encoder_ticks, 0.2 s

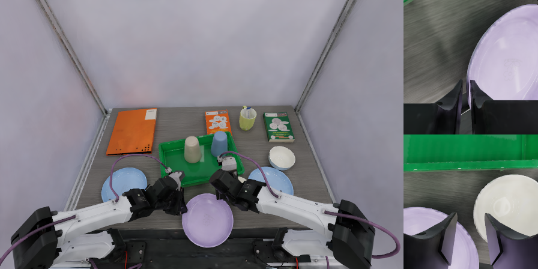R joints 55 71 45 -30 28 38, 212 -101 102, 66 14 -73, 18 -98 -2, 38. L joints -53 68 33 -16 2 -41, 146 59 64, 34 -53 -78, -31 -85 44, 6. Camera -126 -23 882, 62 1 -78, 0 -100 -2
2677,2861,2559,1707,2366,2475,38,1442,2819,2418,1861,2072,1579,6

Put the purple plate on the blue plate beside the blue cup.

2677,2861,2559,1707,2366,2475,37,1449,2672,2409,1735,2079,1578,0
